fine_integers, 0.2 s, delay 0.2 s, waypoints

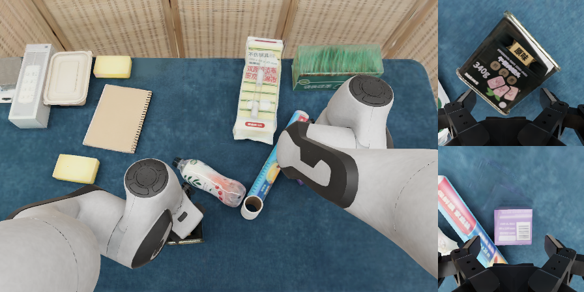R 491 -275 103, 0 0 -100, -88 -47 0, 85. L 356 77 45, -1 -1 -100, -76 65 1, 85. Camera 222 -34 865, 37 0 -93, 1 -100 1
49054,-27504,10277,-26925,16150,41,8492,35630,7746,4493,13046,-28420,0,8478

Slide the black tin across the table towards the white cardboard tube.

49067,-27594,10221,-26985,16048,16,8500,33738,4925,5345,13694,-27429,1130,8476
